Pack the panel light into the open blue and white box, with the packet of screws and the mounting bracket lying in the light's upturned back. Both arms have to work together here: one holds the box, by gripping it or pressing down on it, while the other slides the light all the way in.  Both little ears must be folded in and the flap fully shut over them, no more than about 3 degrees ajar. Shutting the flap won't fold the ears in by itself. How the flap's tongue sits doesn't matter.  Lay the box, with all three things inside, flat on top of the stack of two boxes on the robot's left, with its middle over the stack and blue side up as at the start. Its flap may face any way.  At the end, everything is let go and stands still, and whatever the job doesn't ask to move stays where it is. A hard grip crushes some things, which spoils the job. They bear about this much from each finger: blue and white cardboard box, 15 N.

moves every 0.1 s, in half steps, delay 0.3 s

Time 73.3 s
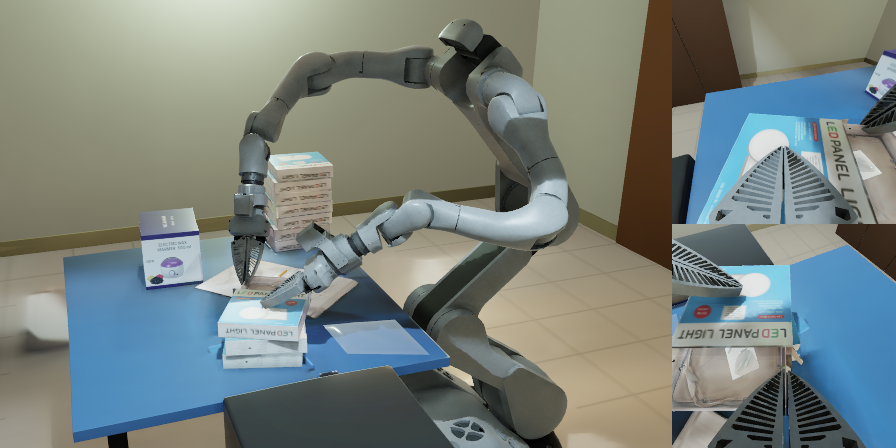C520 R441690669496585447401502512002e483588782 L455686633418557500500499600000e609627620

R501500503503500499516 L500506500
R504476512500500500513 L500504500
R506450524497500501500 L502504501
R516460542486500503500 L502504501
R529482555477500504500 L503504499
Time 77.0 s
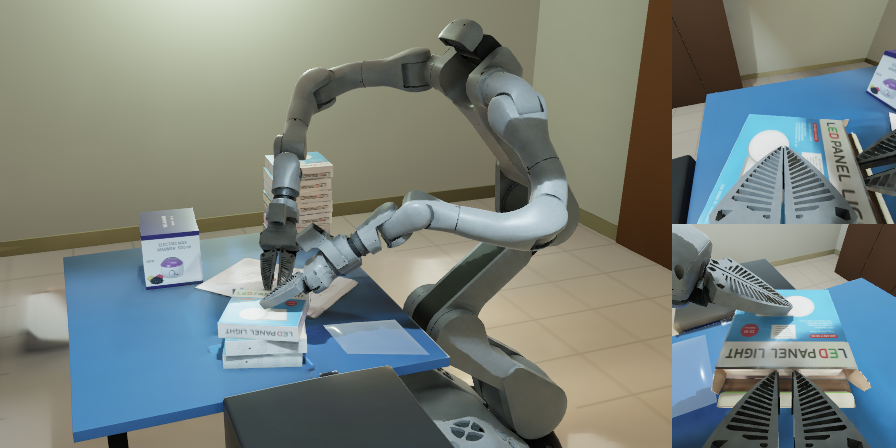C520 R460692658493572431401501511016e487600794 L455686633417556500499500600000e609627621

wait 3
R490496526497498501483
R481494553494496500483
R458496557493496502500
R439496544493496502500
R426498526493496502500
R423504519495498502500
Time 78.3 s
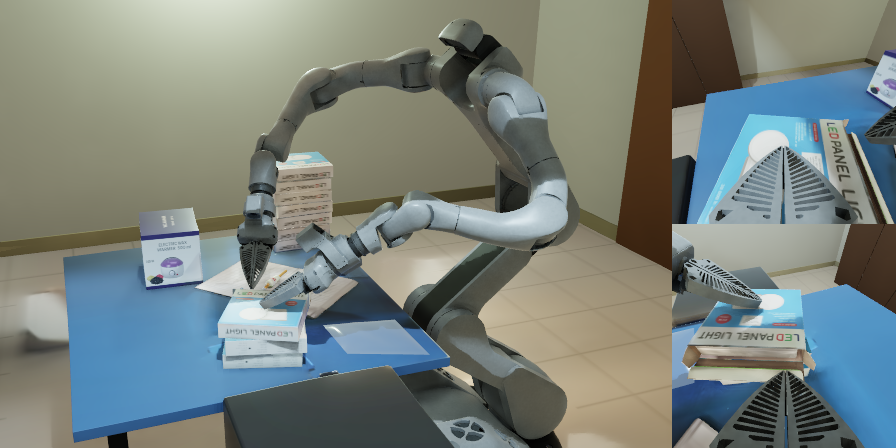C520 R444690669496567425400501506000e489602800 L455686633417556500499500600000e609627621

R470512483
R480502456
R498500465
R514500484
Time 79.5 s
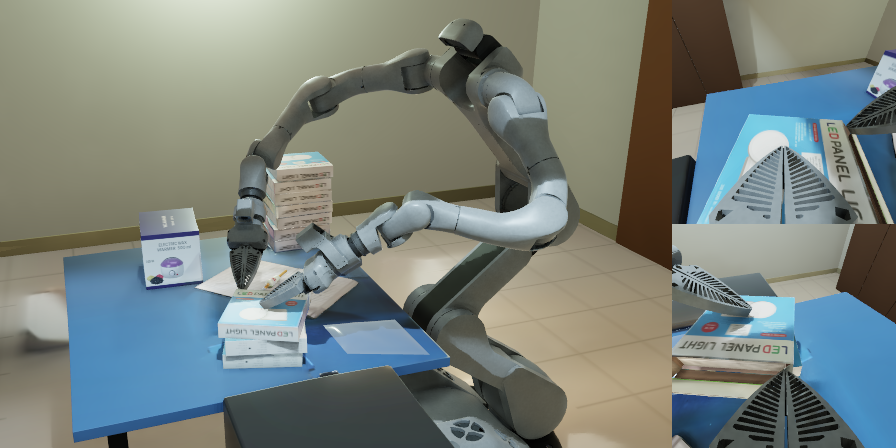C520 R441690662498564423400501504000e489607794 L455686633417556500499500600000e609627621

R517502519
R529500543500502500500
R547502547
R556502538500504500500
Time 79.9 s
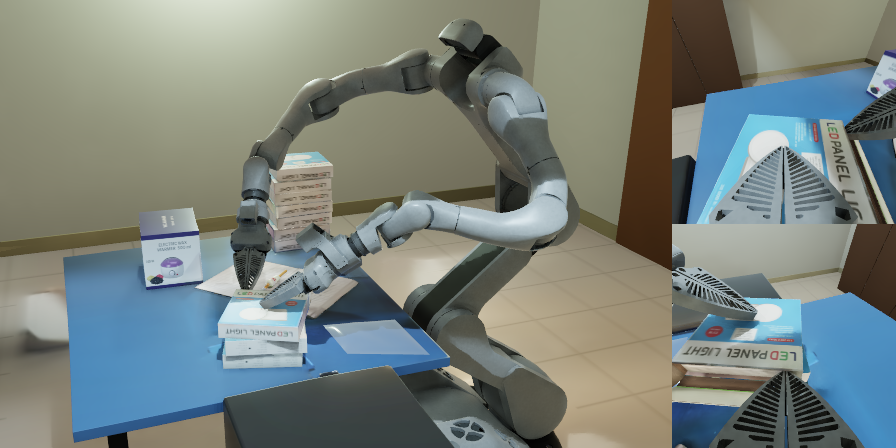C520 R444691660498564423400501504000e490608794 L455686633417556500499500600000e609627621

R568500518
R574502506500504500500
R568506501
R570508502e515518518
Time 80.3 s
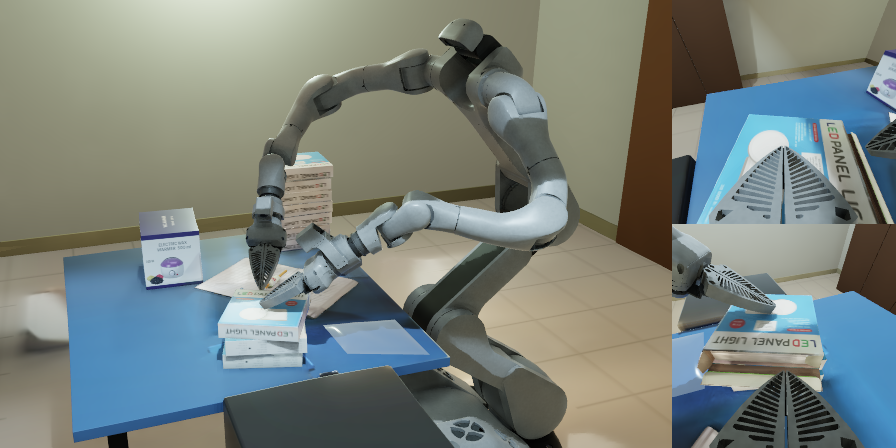C520 R453690666496563423400501506000e492607804 L455686633417556500499500600000e609627621

R572508501503502499500e517520517
R570510500
R571506498501502498500
R572502496
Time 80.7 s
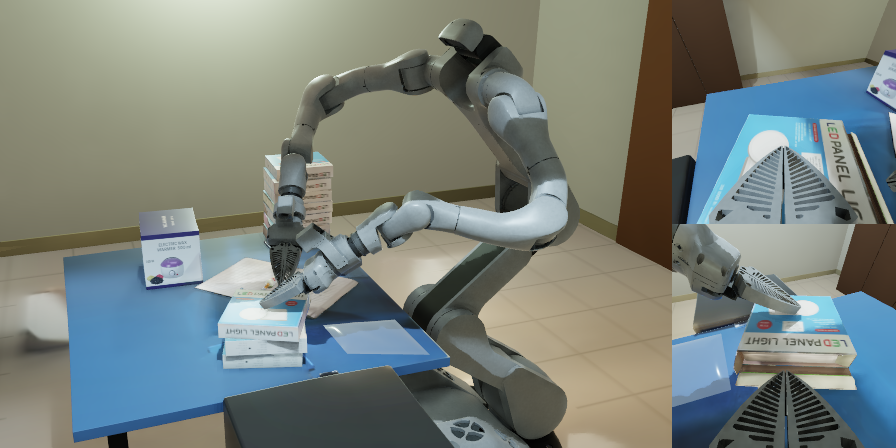C520 R466690665494563423400500508000e494608808 L455686633417556500499500600000e609627621

R568504499501502498500
R555506495
R546506489
R534506472e503524475
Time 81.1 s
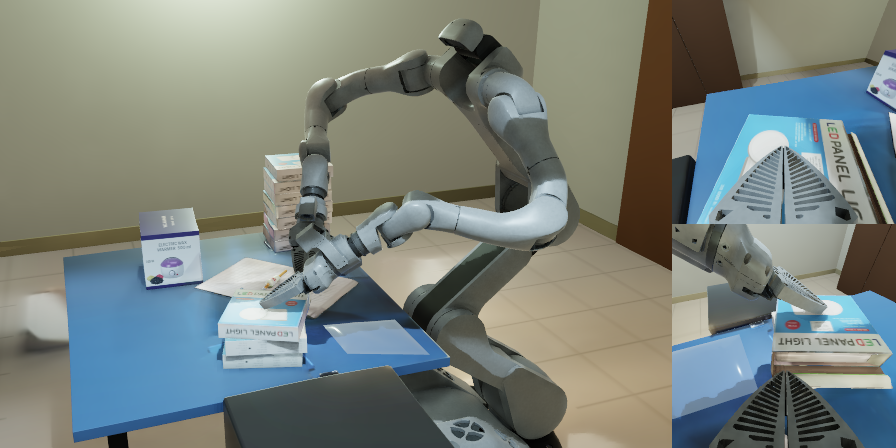C520 R479690664493563423400501510000e496610810 L455686633417556500499500600000e609627621

R521506461e499526463
R490508479
R471506502
R469500508
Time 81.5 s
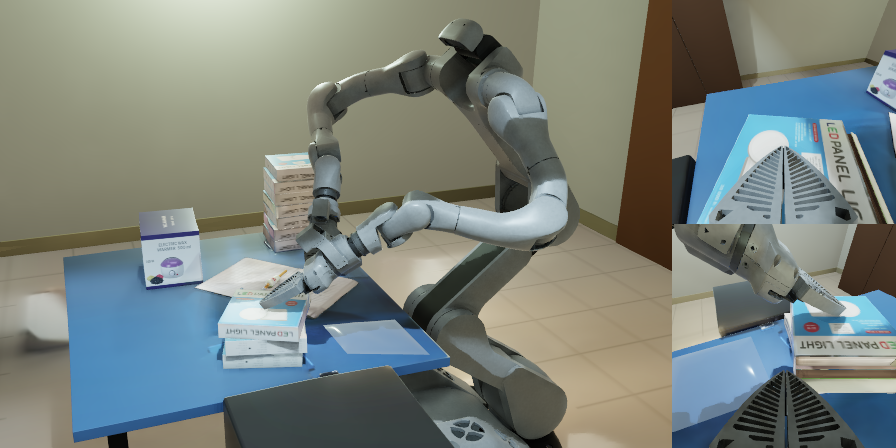C520 R486690660493564423401501510000e496613808 L455686633417556500499500600000e609627621

R467494503
R467496498
R465496496
R476494496
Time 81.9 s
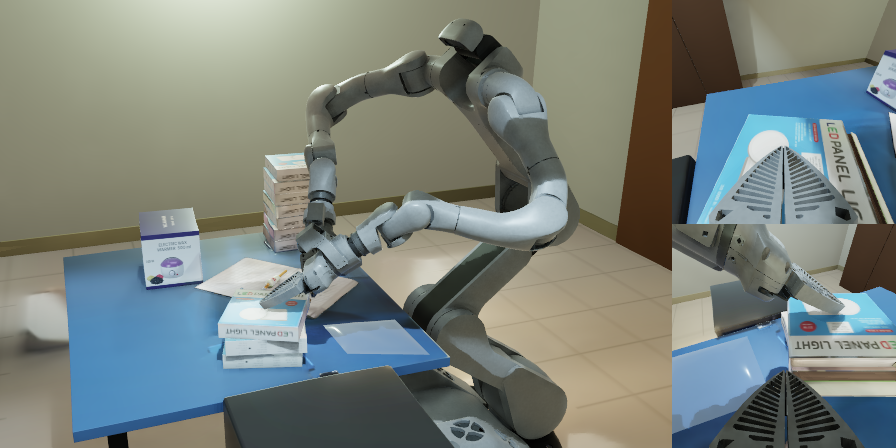C520 R483692660494564424400502510000e496614806 L455686633417556500499500600000e609627621

R484494490
R488494487
R491494484
R493494485
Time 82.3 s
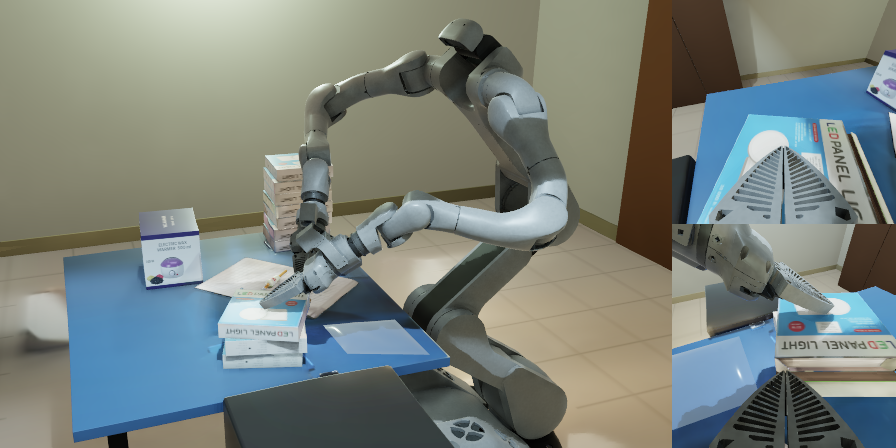C520 R478692660494565424401502510000e495614805 L455686633417556500499500600000e609627621

R493494485
R491494488
R495494492
R497494497
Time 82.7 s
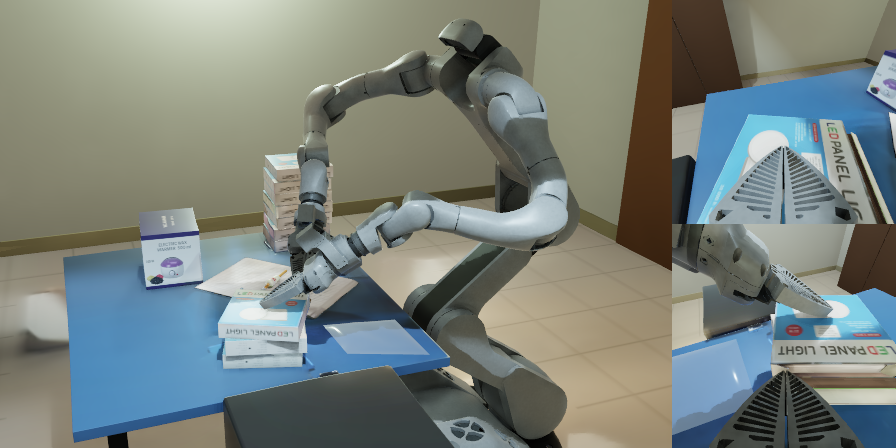C520 R477692657493564424401502510000e495614803 L455686633417556500499500600000e609627621

R497494497
R496496499
R498496499
R498496499
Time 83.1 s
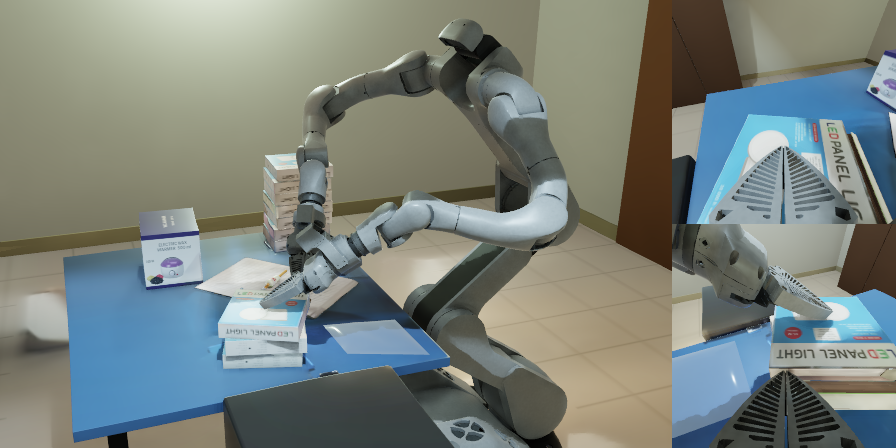C520 R476692656493564424401502510000e495614802 L455686633417556500499500600000e609627621

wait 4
R494498528496502501500
R486498557491502501500
R480512572491502501500
R480520572491502501500
R472542547489502500500
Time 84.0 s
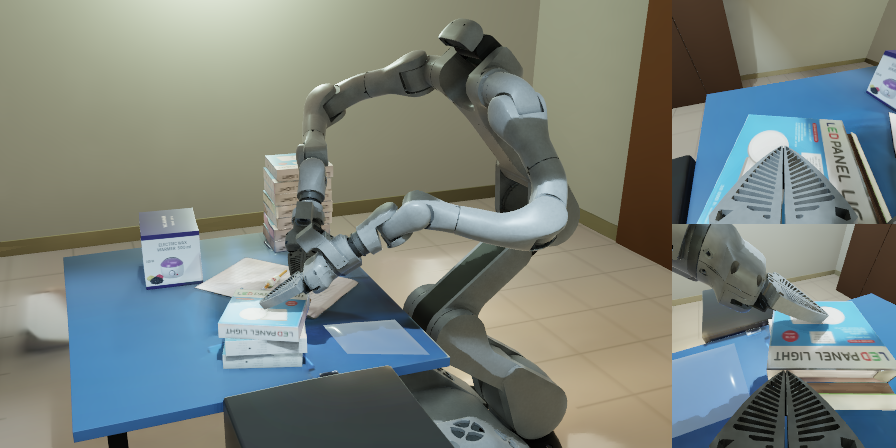C520 R475689659493562422401501510000e496613805 L455686633417556500499500600000e609627621

R464562527490500498500
R477552517
R492534505496500499500e515528495
R495526496e514528490
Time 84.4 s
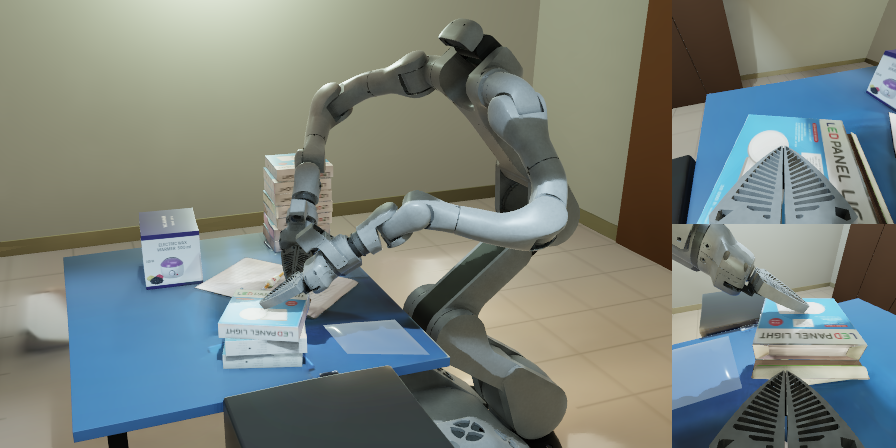C520 R469693669491555417401500510000e501615816 L455686633417556500499500600000e609627621

R494524483
R494514470
R495494473
R500480483
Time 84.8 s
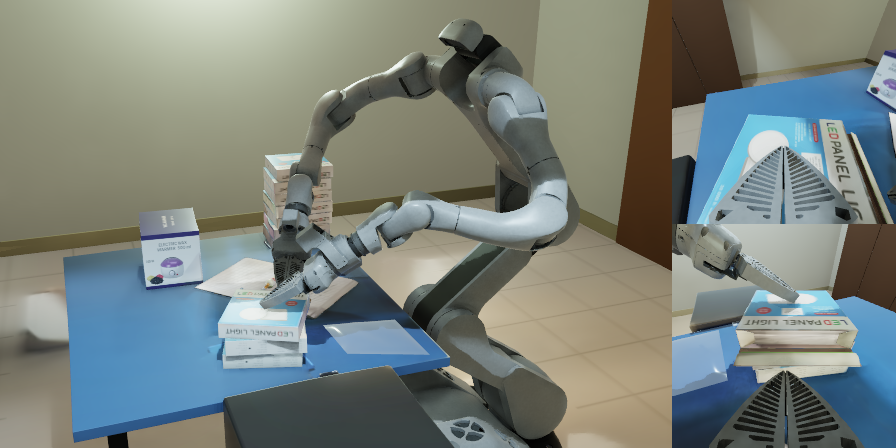C520 R465698669491553415401500510000e503619814 L455686633417556500499500600000e609627621

R497470484
R497468484
R495480483
R497488484
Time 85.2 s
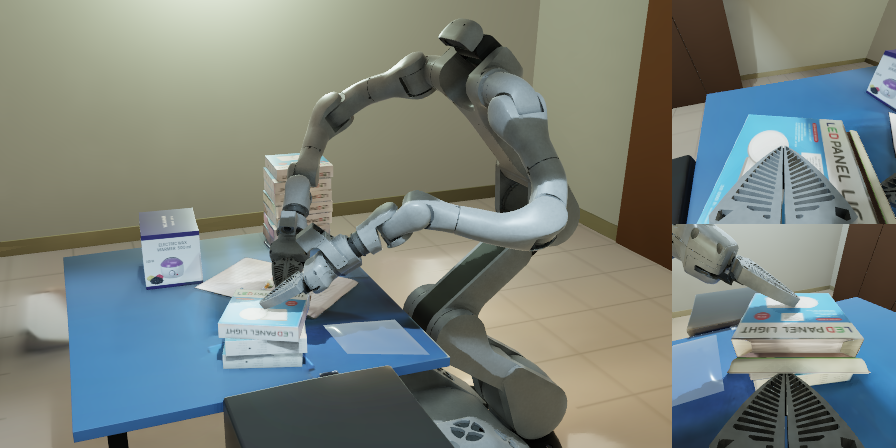C520 R464696664492553416401501510000e502620810 L455686633417556500499500600000e609627621

R499494485
R496496488
R496496488
R495498490
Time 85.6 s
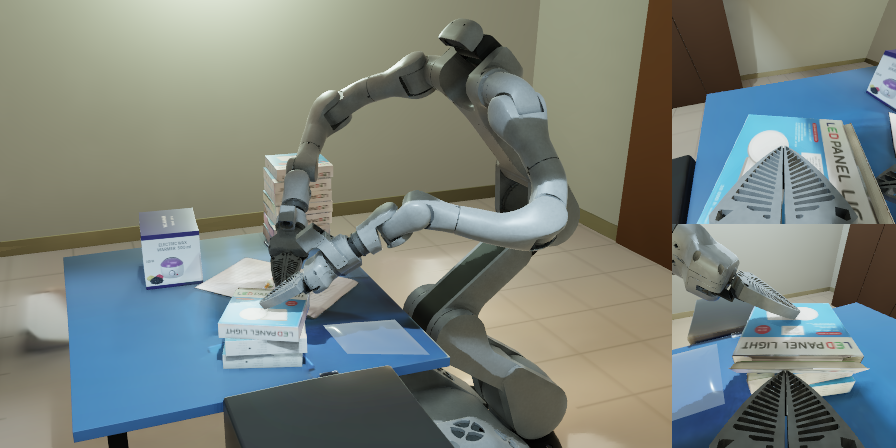C520 R464692661492553415400501510000e500619809 L455686633417556500499500600000e609627621

R496500488
R497502490
R498502495
hold
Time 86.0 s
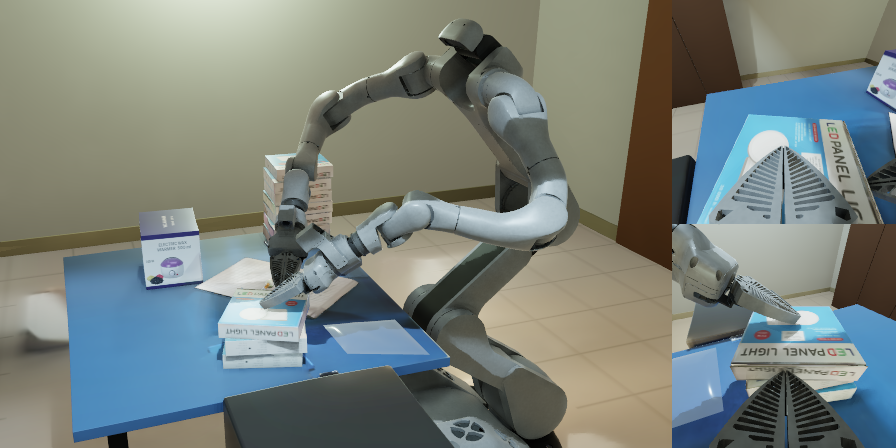C520 R464691659492553415400501510000e499619807 L455686633417556500499500600000e609627621

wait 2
R500496523500502500540 L502480501500500500540
R502490546500502500540 L502460501500500500540
R503470561500502500533 L512440502500500500533
R504454563500500500510 L519426501499500502511
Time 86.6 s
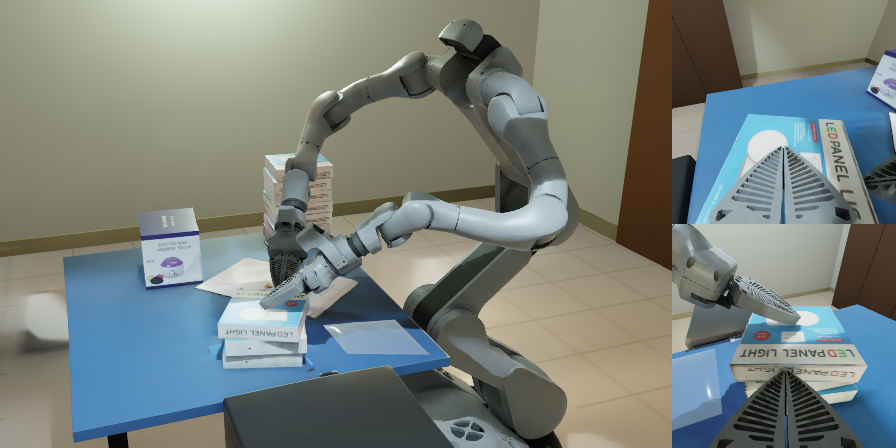C520 R464691659492553415401501510006e499618808 L455686633418557499499500600006e609627620

R503452561 L531432503
R499458555 L541444504
R499476532 L528470506
R495492513 L511492506
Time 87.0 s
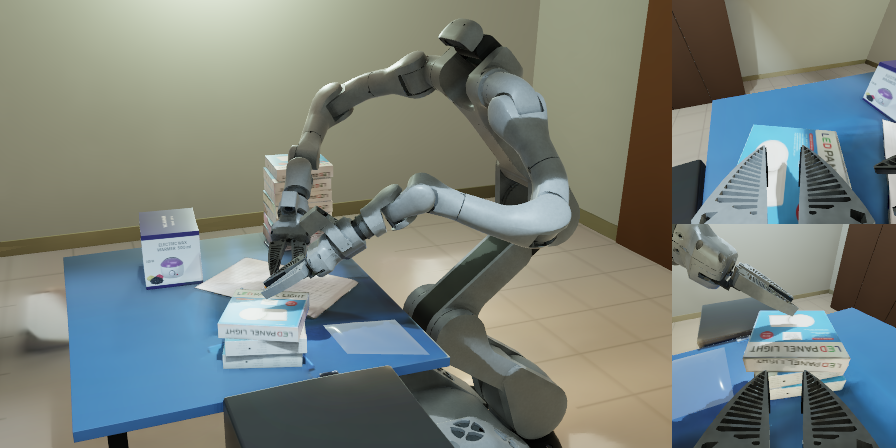C520 R465684669492552415401501510043e501614817 L458674633418557499499500600043e611625619

R499502504 L501496503
L499496502
L499494502
L499494502
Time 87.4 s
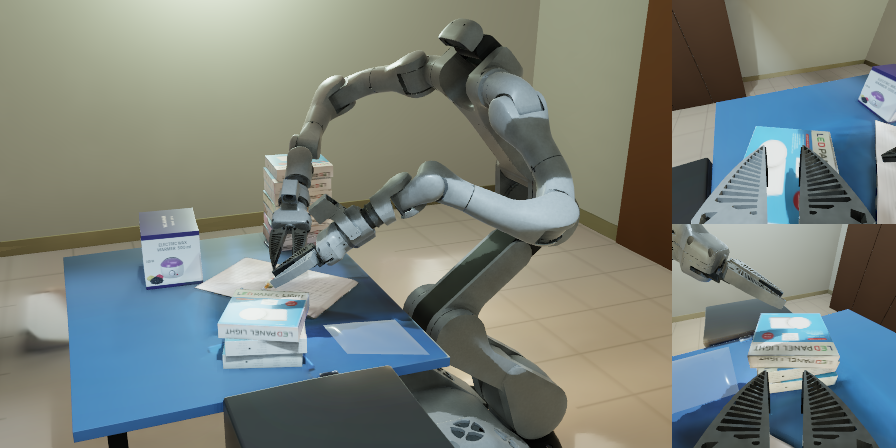C520 R465679674492552415401501510043e503610823 L462669633418557499499500600043e614624619

L500496500
hold
hold
hold
hold
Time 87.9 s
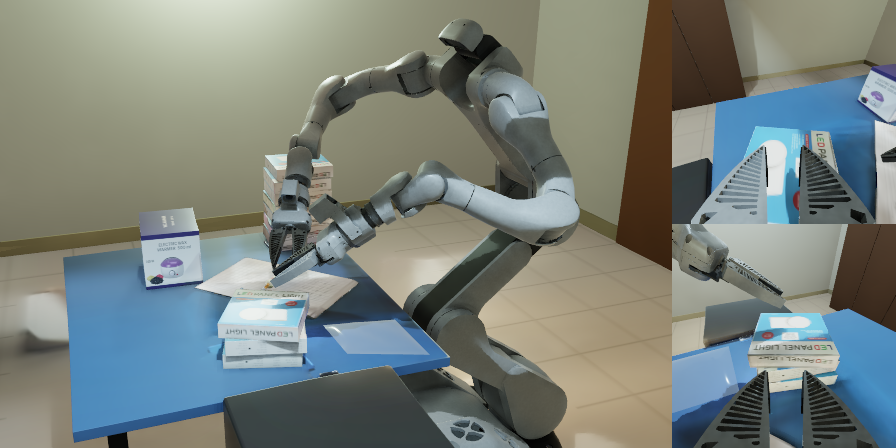C520 R465679674492552415401501510043e503610823 L462669633418557499499500600043e614624619

hold
hold
hold
hold
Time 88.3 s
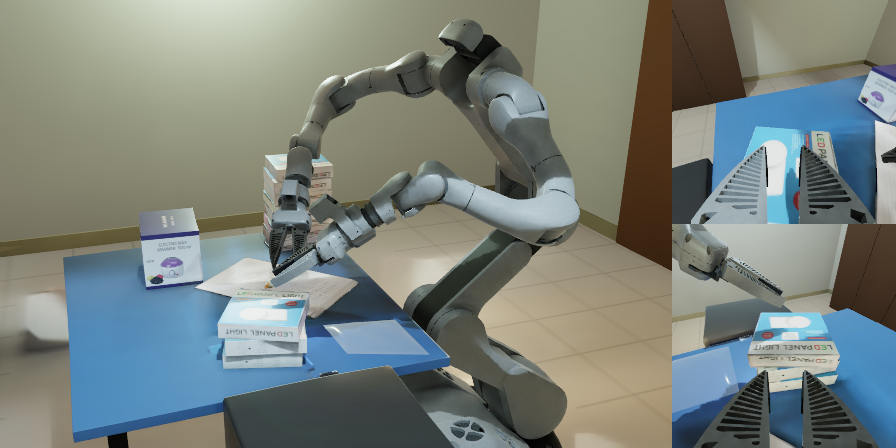C520 R465679674492552415401501510043e503610823 L462669633418557499499500600043e615624619

hold
hold
hold
hold
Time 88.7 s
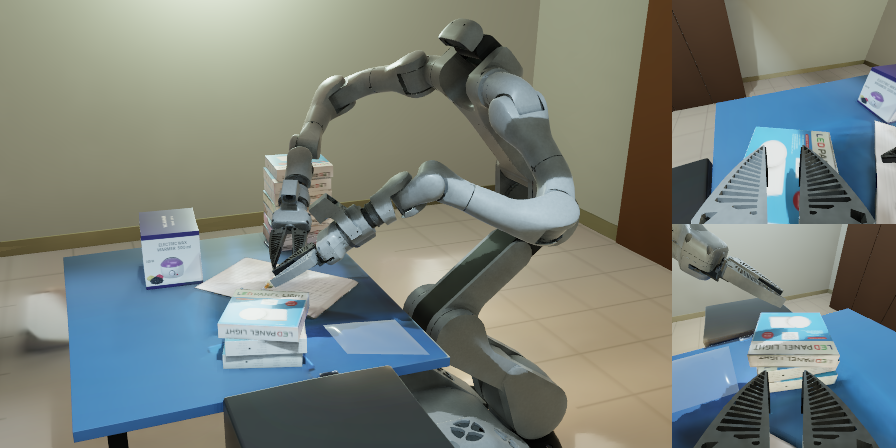C520 R465679674492552415401501510043e503610823 L462669633418557499499500600043e615624619

hold
hold
hold
hold
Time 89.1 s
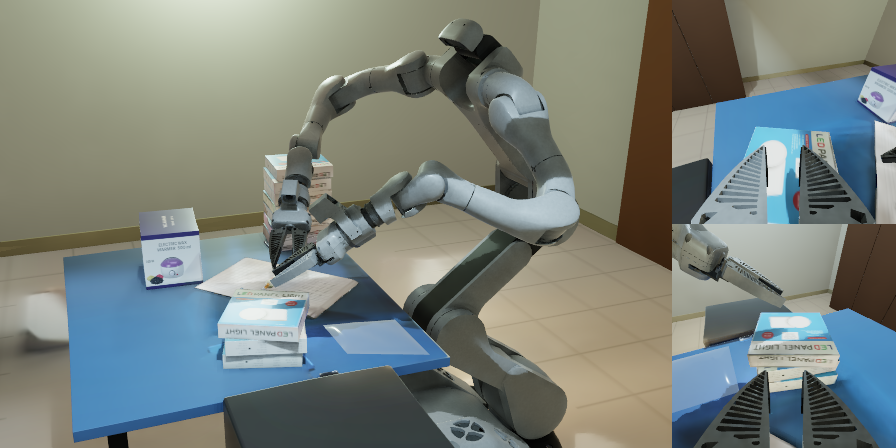C520 R465679674492552415401501510043e503610823 L462669633418557499499500600043e615624619

done
